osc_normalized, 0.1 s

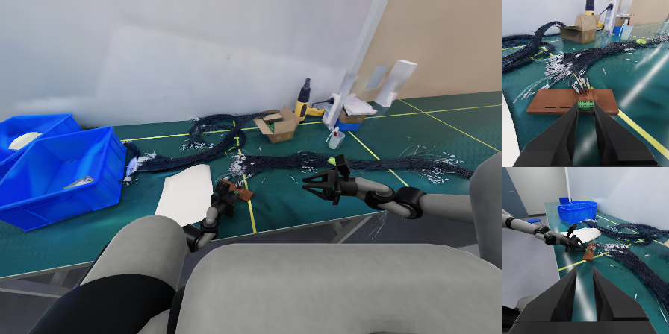R 381 -119 186, 26 94 -22, 96 -26 0, 25. L 445 124 33, 83 -48 -30, -49 -87 3, 24. Base. Camera 63 58 592, 69 0 -72, 0 -100 0

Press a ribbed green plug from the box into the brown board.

[0.000, 0.000, 0.000, 0.000, 0.000, 0.000, 0.43, 0.005, -0.003, 0.003, 0.016, 0.060, -0.006, 1.00, 0.000, 0.000, 0.000]
